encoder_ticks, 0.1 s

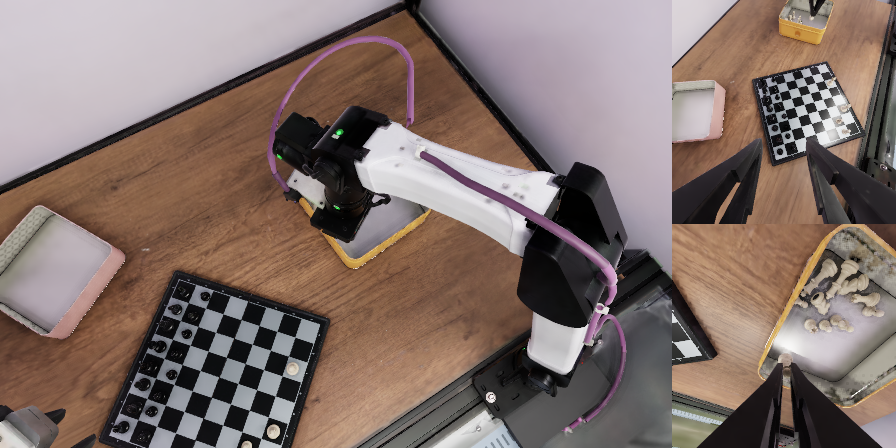R joints 23 115 94 -70 0 -8, 347 -154 92, -1 0 -100, 52 -85 0, 7. L joints 18 78 69 -76 42 81, 258 272 204, 27 -61 -75, -91 -42 1, 43. Camera 152 -9 750, 29 -19 -94, -52 -86 2
2313,3351,3123,1248,2047,1956,7,2257,2937,2832,1184,2525,2975,43

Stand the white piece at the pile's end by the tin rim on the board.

2388,3316,3113,1231,2047,2058,2,2257,2937,2832,1184,2525,2975,43
